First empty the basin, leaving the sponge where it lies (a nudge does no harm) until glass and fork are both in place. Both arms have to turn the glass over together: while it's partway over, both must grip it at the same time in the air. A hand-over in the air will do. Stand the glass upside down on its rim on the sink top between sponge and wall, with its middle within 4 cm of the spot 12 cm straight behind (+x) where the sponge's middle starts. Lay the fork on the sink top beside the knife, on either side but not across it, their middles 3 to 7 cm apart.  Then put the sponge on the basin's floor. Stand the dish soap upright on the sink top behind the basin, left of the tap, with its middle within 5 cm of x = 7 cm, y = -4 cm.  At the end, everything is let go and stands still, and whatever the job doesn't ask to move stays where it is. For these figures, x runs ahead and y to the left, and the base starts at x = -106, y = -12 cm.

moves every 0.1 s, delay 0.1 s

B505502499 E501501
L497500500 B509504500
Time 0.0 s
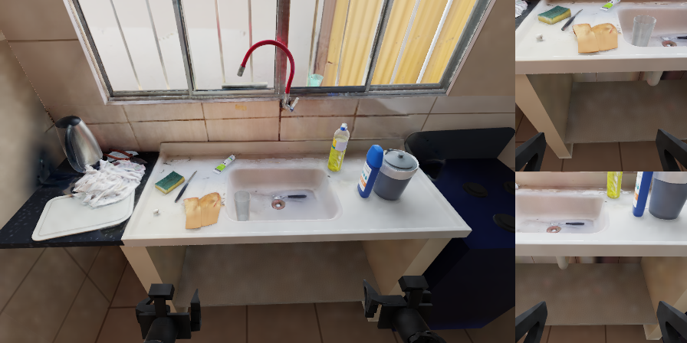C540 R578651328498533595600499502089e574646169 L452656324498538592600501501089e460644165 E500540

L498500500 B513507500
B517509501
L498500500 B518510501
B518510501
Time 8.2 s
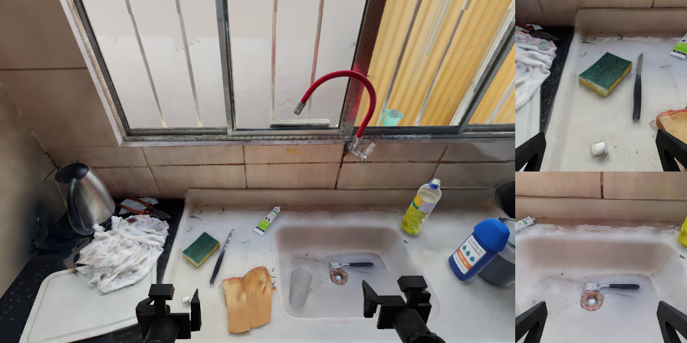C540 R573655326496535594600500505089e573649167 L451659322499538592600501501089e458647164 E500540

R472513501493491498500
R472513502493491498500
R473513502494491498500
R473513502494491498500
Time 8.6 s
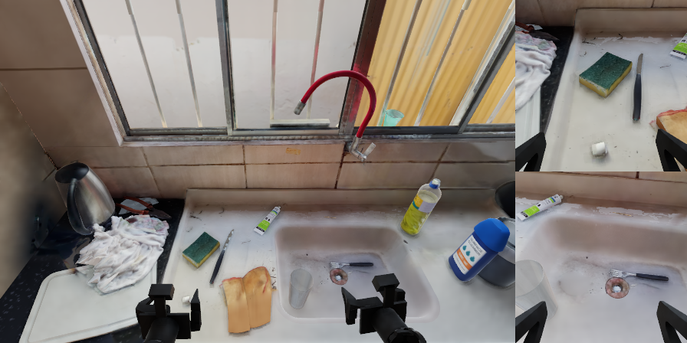C540 R561661326485544588598499517089e576649170 L451659322499538592600501501089e458647164 E500540

R472514501493491498500
R472513502493491498500
R474512502494491498500
R485507502497494498500
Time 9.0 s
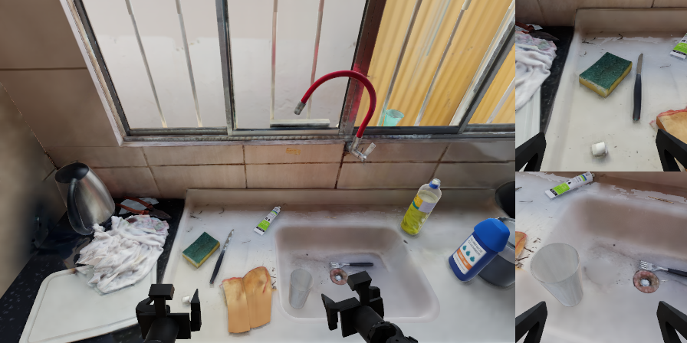C540 R550666326476552582596499529089e580651174 L451659322499538592600501501089e458647164 E500540

R489507502497495498500
R486508501496495499500
R484509501496495499500
R489505502497497499500
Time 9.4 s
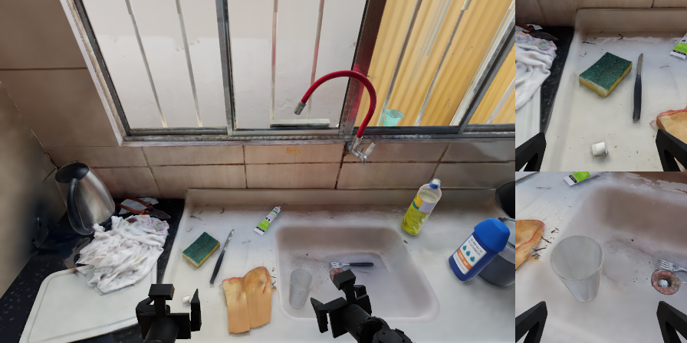C540 R544669326470557577593500536089e582652178 L451659322499538592600501501089e458647164 E500540

R492504501498497499500
R493504501498497499500
R493504500498497499500
R494504501
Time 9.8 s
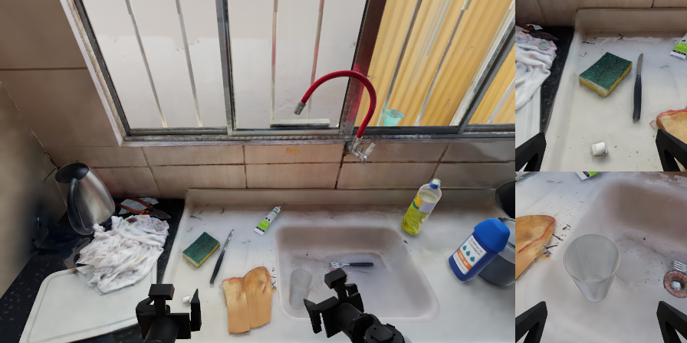C540 R540671326467560573591500540089e583653181 L451659322499538592600501501089e458647164 E500540

R494504501499498500500
R493504500498498500500
R496502501
R498501501
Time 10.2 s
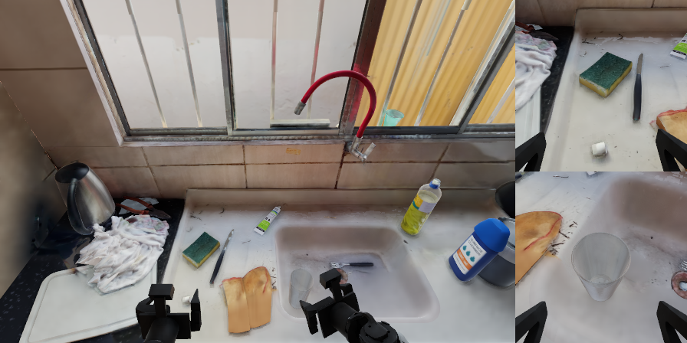C540 R537672326466561572591501542089e583653183 L451659322499538592600501501089e458647164 E500540

hold
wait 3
R496507508
R492514516500499499500
R489519524
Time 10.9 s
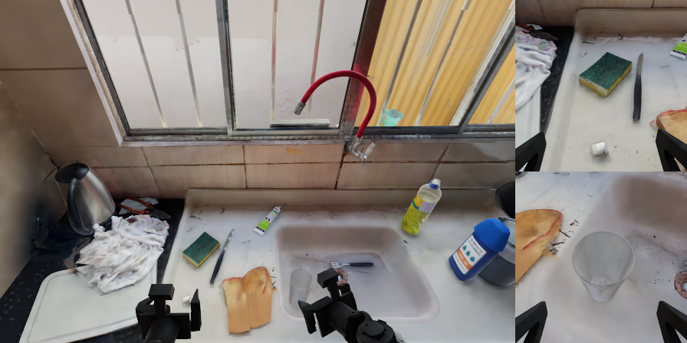C540 R536676328466562571590500543089e583654186 L451659322499538592600501501089e458647164 E500540

R489518527
R489518526
R488516524
R491513520 Le493499499
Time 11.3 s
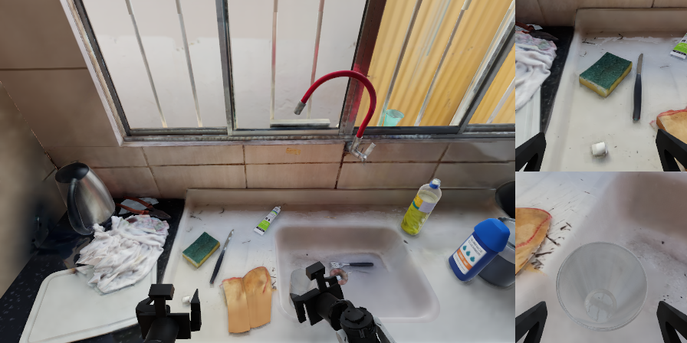C540 R532684338466562570590500544089e580656194 L451659322499538592600501501089e457647164 E500540

R493510517 Le492499499
R496505510500500500460
R498501504500500500460
R500499501500500500460
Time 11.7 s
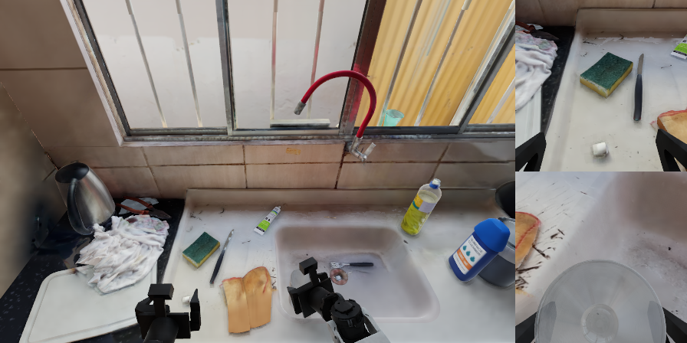C540 R531687342466562570590500544065e578657199 L451659322498538592600501501089e457647164 E500540

R500499500500500500460
R500499501500500500460
R500499501501500500460
R500488501
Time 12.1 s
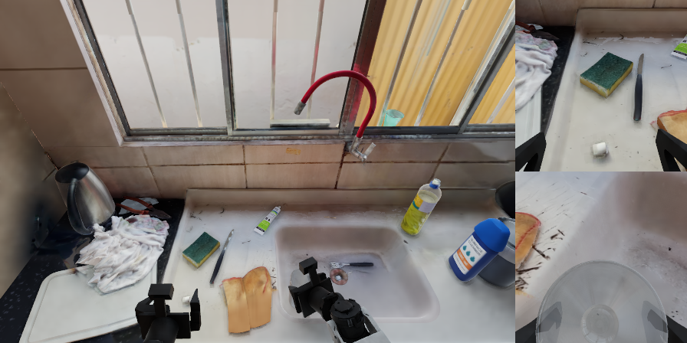C540 R531687342466562570590500544065e578657199 L451659322498538592600501501089e456647164 E500540

R500477500
R499464501 L505498503500501495500
R499456504 L510496506500502490500
R499463504 L509495507501502491500
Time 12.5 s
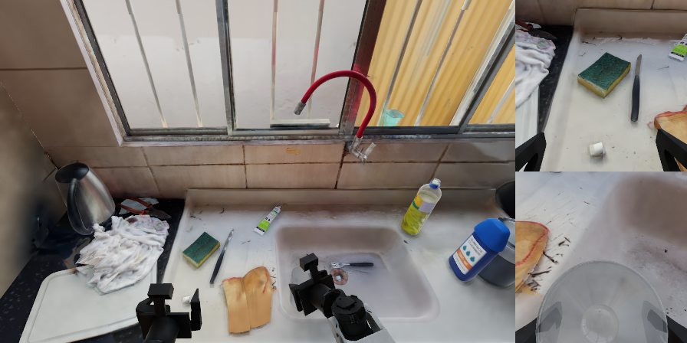C540 R530680341467564569590500544065e578657199 L452659323501538592600497500089e457647164 E500540

R500462505 L509494508501502490500
R500460504501500502490 L511494509500503487500
R500462504 L510495509500503488500e501505510
R498460508502501507490 L512493511501503487500e500505512
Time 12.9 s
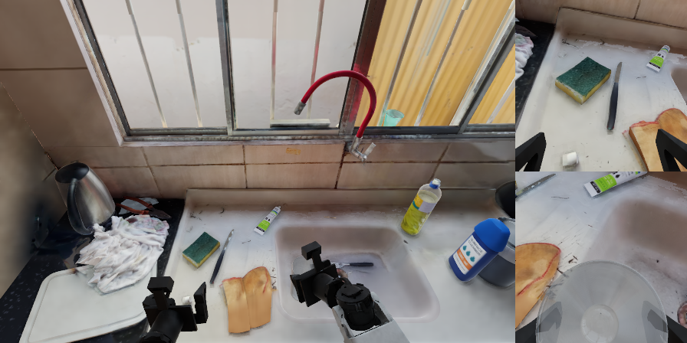C540 R530668341466564569590501544065e578657202 L457657326511537592598481496089e459649168 E500540

R497460510501501512490 L514493511501504484500
R496471508501501509490 L509495508501503489500
R495479509501501511490 L507495508501502489500
R497485510500500515490e506500509 L514494510500504484500e503505512
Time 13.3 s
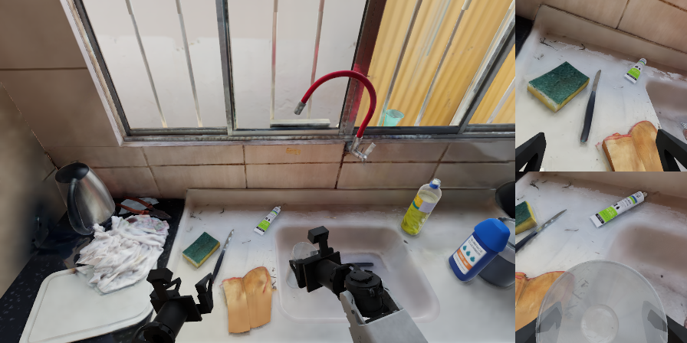C540 R527656343456558568589515544065e577657206 L462654330523532592592461491089e460651173 E500540

R503487515499503518490e494501506 L516493512500504482500e502505515
R494487512499502520490 L515490513501505483500
R491486511500502520490 L516491512501505482500
R491487511500502520490e485501503 L514493512501504482500
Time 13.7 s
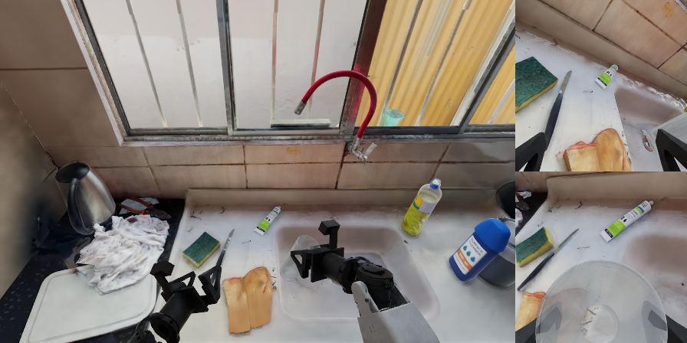C540 R528652348447548570584538538065e576657208 L468652334537524590578439485089e462652178 E500540

R492489510499501521490e491500504 L516492512501504481500e500504514
R495488511499501520490 L516492512501504481500e493504514
R500487513500503519490 L515493512501505483500
R493485512500502521490e490500505 L512493513501504483500
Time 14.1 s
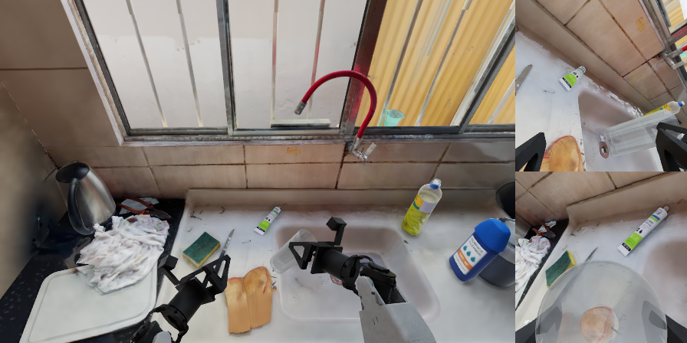C540 R528651352439536570574557535065e571657209 L475649337547513587559422480089e464654183 E500540

R488485510500501522490e496500506 L515491513501505481500e497504516
R494487511500501520490 L518490513501505481500e493504515
R499487512500502519490 L517493512501505483500
R497486512500502520490e496500507 L511492514501504483500
